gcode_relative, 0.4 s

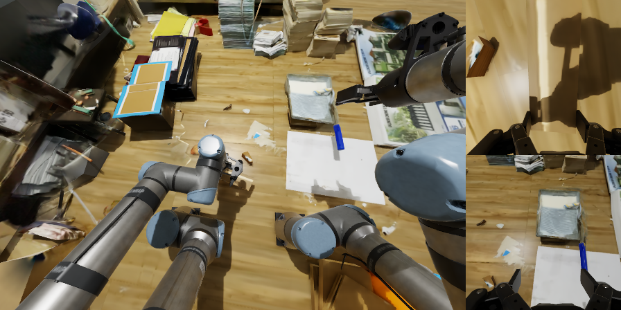R 375 -314 419, 47 -2 -88, -1 -100 2, 88. L 237 83 75, 0 0 -100, -95 32 0, 66. Camera 74 3 758, 35 4 -94, 5 -100 -2

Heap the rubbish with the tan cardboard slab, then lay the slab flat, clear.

T2 G91 G1 X72.5 Y-0.5 Z1.8 A0.4 B0.0 C-17.4 S54.8
